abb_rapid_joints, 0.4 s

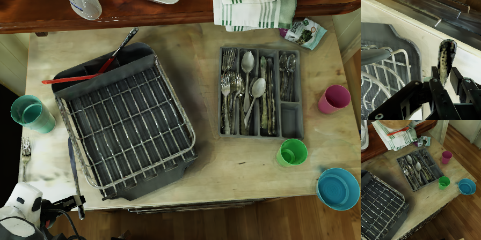R joints 9 -23 63 -160 -13 137 46, 206 266 72, 36 -35 -86, -44 75 -49, 19. Camera 188 -22 1022, 30 5 -95, 17 -99 0
MoveAbsJ [8.8,-22.5,63.3,-160.0,-13.3,137.3,46.2], vmax, fine, tool0;
g_MoveTo 19.0;

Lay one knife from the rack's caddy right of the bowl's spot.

MoveAbsJ [-0.4,-18.3,70.7,-162.1,-20.2,144.6,52.7], vmax, fine, tool0;
g_MoveTo 0.5;
